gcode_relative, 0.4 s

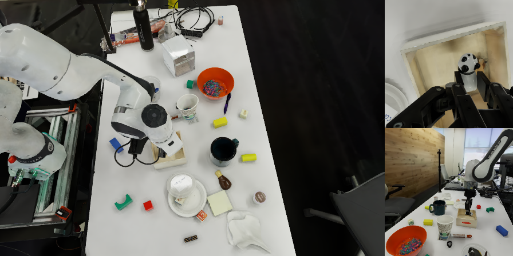R 480 1 75, -1 15 -99, 12 98 15, 24. Camera 565 -399 999, 3 45 -89, 100 -8 -1

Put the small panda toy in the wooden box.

G91 G1 X-4.4 Y2.6 Z-13.5 A0.0 B0.0 C0.0 S0.0
